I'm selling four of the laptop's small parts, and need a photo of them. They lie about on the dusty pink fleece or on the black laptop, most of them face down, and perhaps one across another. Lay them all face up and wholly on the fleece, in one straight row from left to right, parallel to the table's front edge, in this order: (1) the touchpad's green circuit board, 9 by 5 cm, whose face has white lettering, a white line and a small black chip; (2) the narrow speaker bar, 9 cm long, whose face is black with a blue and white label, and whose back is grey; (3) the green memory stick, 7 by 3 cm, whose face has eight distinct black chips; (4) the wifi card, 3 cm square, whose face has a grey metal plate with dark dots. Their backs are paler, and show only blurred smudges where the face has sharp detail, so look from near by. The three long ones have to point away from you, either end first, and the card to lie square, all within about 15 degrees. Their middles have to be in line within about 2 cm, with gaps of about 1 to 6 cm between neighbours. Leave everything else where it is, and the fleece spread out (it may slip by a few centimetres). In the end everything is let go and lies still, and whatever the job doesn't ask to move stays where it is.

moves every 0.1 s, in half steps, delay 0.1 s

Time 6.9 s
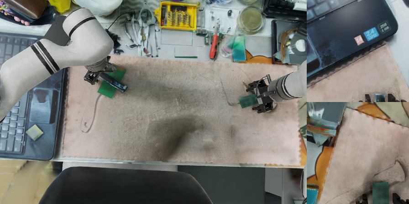C580 R596713282500600501529501404050e597636230 L485713298500600499551500586036e443626266

hold
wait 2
R502504500 L500504500
R502506500 L500506500
R500506500 L498504500
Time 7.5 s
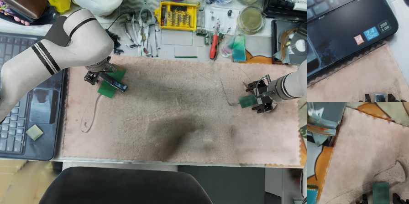C580 R596713282500600501529501404050e596636230 L485714297500600500551500586035e443626266

R500504500
R500504500
R500504500
R500504500
R500504500
R500504500
R500504500
R500504500
R500504500
R500504500
R500504500
R500504500
R500504500500502500474 L498504498
R500502500500502500474 L498506498
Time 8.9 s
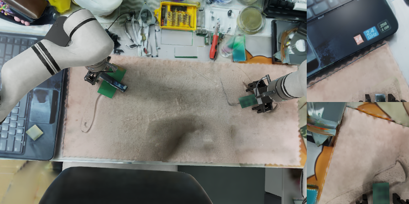C580 R596713282500600501529501404043e596636230 L485714298500600500551500586035e443626266

R502500498500502500481 L498506500
R502498498500502500493 L498506500
R502498498500502500493 L498506498
R500500498498500500493 L498506498
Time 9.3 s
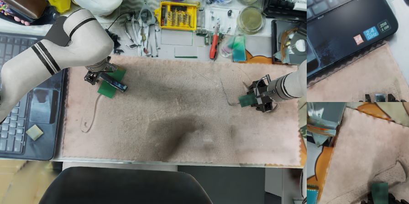C580 R596713282500600501528501404032e597636230 L485714298500600500552500586035e443626266

R500486498 L498506498
R500474498 L498506500
R500472502 L498506500
R501476504 L498506498
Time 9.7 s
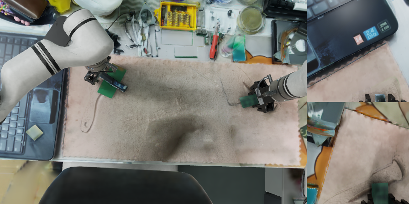C580 R596710281500600500529500404032e597636230 L485714298500600500552500586035e443626266

R500480502 L498506498
R500482502 L498506498e495492507
R500482502 L498506498e493490507
R501482504 L498506500
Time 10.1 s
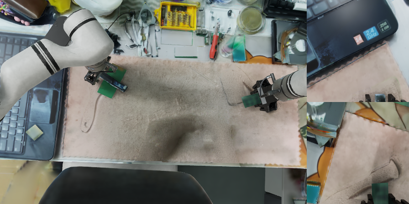C580 R596707281500600499529500404032e598635231 L485714298500600500552500586035e442625266

R501484504 L498506498
R498490502 L498506498
R498494502 L498506498
L498506498
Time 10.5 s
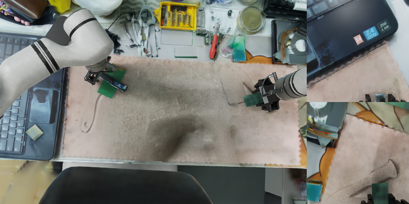C580 R596705281500600500529500404032e598634232 L485714298500600500552500586035e442625267

L498506498
L498506498
L498506498
L498506498
L498506498
L498506498
L498506498
L498506498
L498506498
L498506498
L498506498500500500465
L498504498500500500466
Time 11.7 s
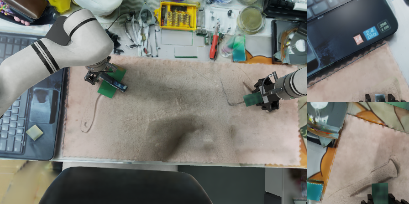C580 R596704282500600500529500404032e598634232 L485714298500600500551500586025e442625267

L495500497500500500476
L495498497500500500486
L497500496500500502486
L500500500500500502486
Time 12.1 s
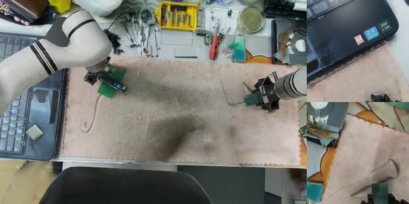C580 R596704282500600500529500404032e598634232 L485714297500600500551500586015e441624267

L500466500
L500432500
L503446504
L500480502
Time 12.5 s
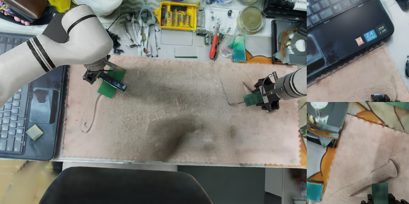C580 R596704282500600500529500404032e598634232 L484706298500600500552500586015e441622268

hold
hold
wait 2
L514490486500516500490
L526482471500532500490
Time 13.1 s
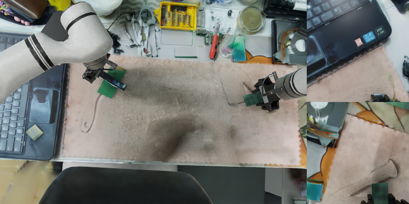C580 R596704282500600500529500404032e598634232 L486704296499600500558500582015e441622269

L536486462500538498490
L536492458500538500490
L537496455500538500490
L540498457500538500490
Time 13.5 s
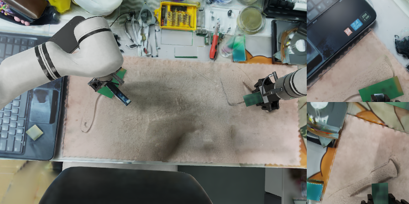C580 R596704282500600500529500404032e598634232 L492703288500600500575500566011e443622269

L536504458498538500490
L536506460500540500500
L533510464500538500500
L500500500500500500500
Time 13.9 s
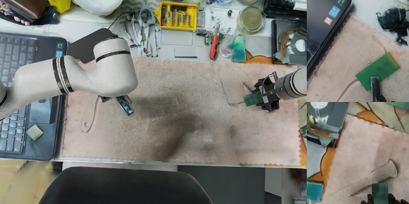C580 R596704282500600500529500404032e598634232 L499704280500600500590500543000e447622269

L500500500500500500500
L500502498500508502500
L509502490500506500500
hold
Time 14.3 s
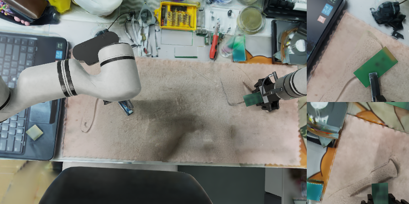C580 R596704282500600500529500404032e598634232 L499704280499600500590501543000e448622268

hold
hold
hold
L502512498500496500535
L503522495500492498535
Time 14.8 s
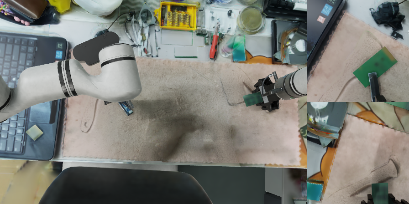C580 R596704282500600500529500404032e598634232 L499705280499600501590500544007e448623268

L503526493500490498527
L501522496500488500508
L502518498500488500500e502496502
L502516498500490500500e499494504
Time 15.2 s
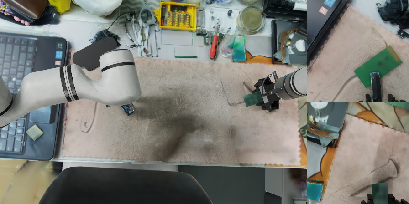C580 R596704282500600500529500404032e598634232 L500709279500600500586500551034e448624267

L500514500500492500500
L500514502500494500500
L500510500
L500510500
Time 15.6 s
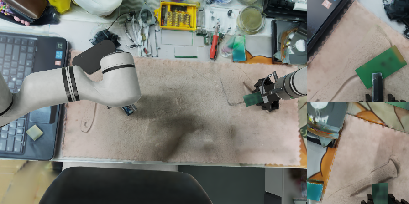C580 R596704282500600500529500404031e598634232 L500711279500600500584500554034e448624267

L500512500e499492506
L500510498e499488508
L500506502
L500506502
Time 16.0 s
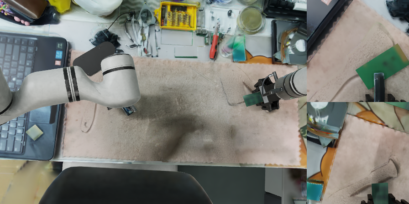C580 R596704282500600500529500404031e598634232 L500713279500600500584500554034e448623268

L498506502
hold
hold
hold
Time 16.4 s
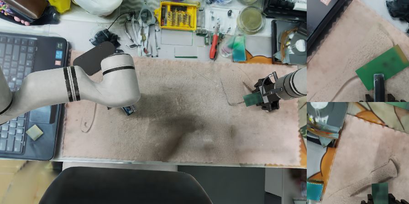C580 R596704282500600500529500404031e598634232 L499714279500600500584500554034e448623268

hold
L500504500500498500466
L500506500500498500466
L498506498500500500478
L500504498500500500486
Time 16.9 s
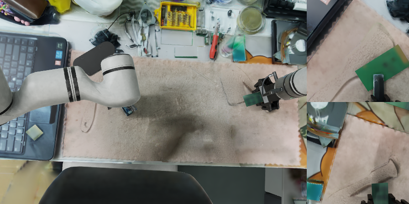C580 R596704282500600500529500404031e598634232 L500714279500600501584500554015e448623268

L500504498498500500486
L500502498498500500486
L500468500
L498434498
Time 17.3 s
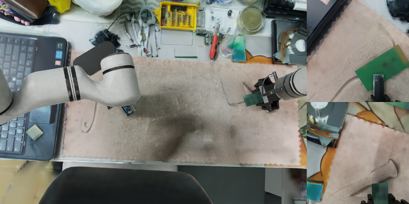C580 R596704282500600500529500404031e598634232 L499713279500600499584501555015e448622268

L501448504
L499484504
hold
hold
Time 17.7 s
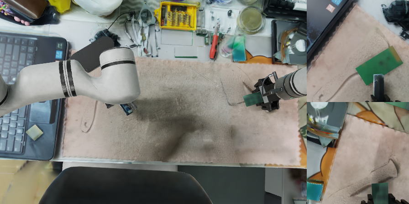C580 R596704282500600500529500404031e598634232 L499706279500600500584500554015e448620270

L505488481500516500490
L510478460500532500490
L514488449500538500490
L512502451502536500490
L510516462500536500490
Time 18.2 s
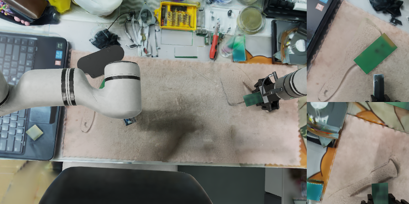C580 R596704282500600500529500404031e598634232 L501704271500600500594500533015e449620270

L508524474500536500490
L504516489500518500490
L503514493500518498490
L501518496500528500490e501490506
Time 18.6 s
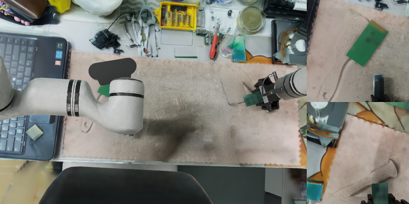C580 R596704282500600500529500404031e598634232 L503708267500600500599500514015e450620269

L500520498500522500490e503488506
L502516502500514500490
L500516502500510500490
L500514500500508500490
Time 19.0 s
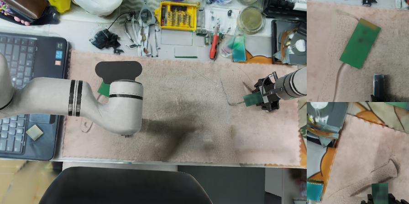C580 R596704282500600500529500404031e598634232 L502711267500600500600500501015e450619270

L502514498500508500490
L500516500500508500490
L502512500500506498490
L500506500
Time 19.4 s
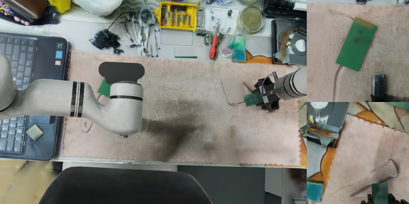C580 R596704282500600500529500404031e598634232 L502714267500600500600500495015e450620269

Le503490506
Le503488506
hold
hold
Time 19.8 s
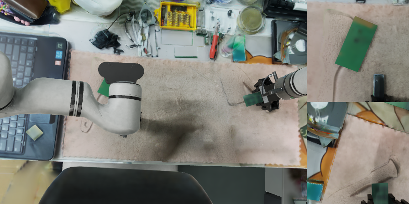C580 R596704282500600500529500404031e598634232 L502714267500600500600500495015e450619270

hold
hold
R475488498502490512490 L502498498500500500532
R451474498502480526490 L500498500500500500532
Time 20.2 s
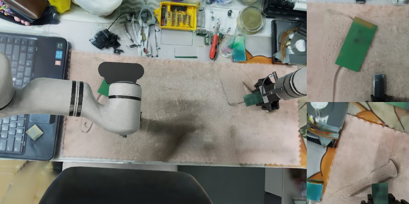C580 R594703282497600501531502405031e599634231 L502714267500600500600500495019e450619270

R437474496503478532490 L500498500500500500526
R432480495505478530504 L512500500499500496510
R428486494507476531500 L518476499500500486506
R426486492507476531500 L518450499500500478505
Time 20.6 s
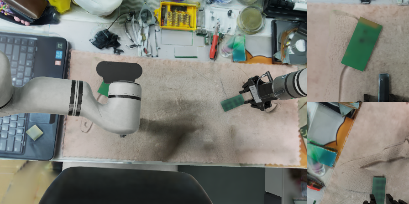C580 R580699281475597502546514412024e599634231 L503712266502600500600498495044e448618271

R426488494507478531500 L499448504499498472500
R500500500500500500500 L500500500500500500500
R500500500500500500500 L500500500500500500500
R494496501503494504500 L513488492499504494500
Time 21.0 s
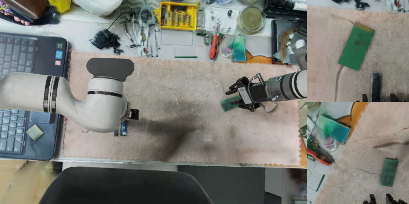C580 R575697281467594502551520416024e599635230 L504707265511599499599489493045e441617272

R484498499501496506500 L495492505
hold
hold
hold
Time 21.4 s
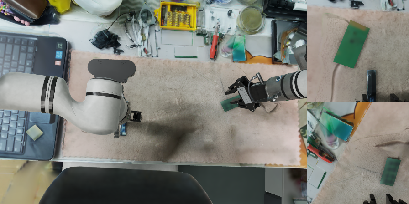C580 R573697281464593502552521417024e599635230 L503706266512599499599488494045e441616272

hold
R518516497498504490522
R536532494495510483522
R535540492494514479515
R529538493496512478500
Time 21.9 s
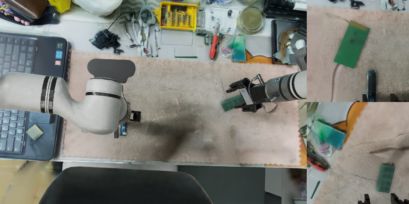C580 R578702280474597501548514414045e598635229 L503706266512599499599488494045e441616272

R513522496498506486500
R510518496498508486500
R510522498497512482500
R506524499497512480500
